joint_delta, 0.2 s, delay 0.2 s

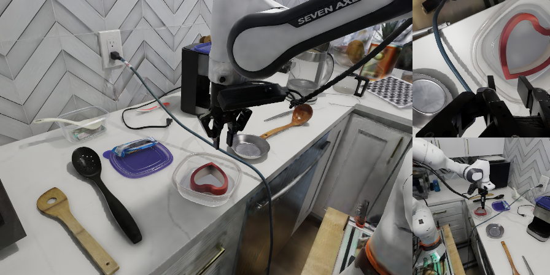R joints 6 -22 -1 -141 -2 119 36, 422 30 122, -1 -3 -100, 50 86 -3, 33. Camera 152 509 476, 47 -70 -53, -80 -59 6

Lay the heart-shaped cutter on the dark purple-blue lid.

R507489499495513502494499
